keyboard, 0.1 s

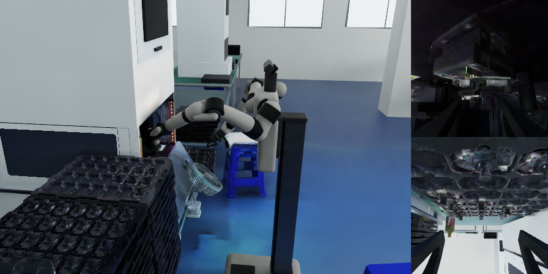R 21 880 2282, -74 67 6, -7 1 -100, 77. L -317 714 1723, -48 71 51, -73 0 -68, 39. Camera 782, 0 34 94, 100 0 0

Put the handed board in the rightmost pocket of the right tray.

L> f1
